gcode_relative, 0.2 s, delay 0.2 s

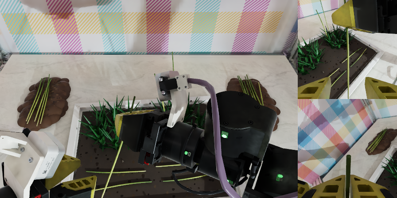R 213 40 272, 50 86 -12, 66 -47 -58, 3. L 131 97 249, 64 -66 -38, -68 -72 10, 39. Camera -30 -1 585, 68 -1 -73, -1 -100 0

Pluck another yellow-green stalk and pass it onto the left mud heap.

T1 G91 G1 X0.0 Y0.0 Z0.0 A0.0 B0.0 C0.0 S0.0
T2 G91 G1 X16.3 Y-17.5 Z-9.8 A-0.8 B0.1 C0.3 S40.5
